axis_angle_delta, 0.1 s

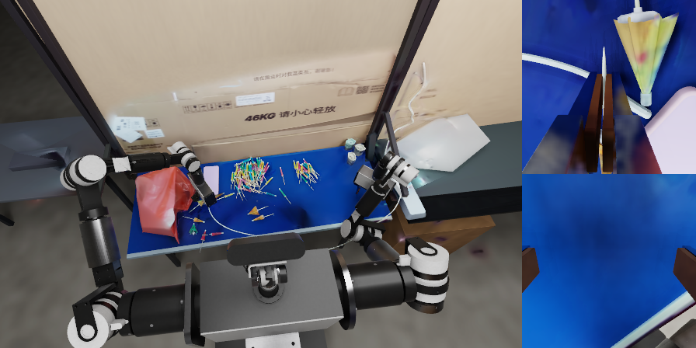R 407 -469 51, 2 -2 -100, -70 -72 0, 74. L 481 214 21, 0 0 -100, 87 49 0, 1. Camera -160 13 1218, 53 -3 -85, -11 -99 -3

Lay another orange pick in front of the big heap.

left position: 0.0 0.0 2.3; rotation: -0.43 -0.18 -0.89 0.2; gripper: 0.0
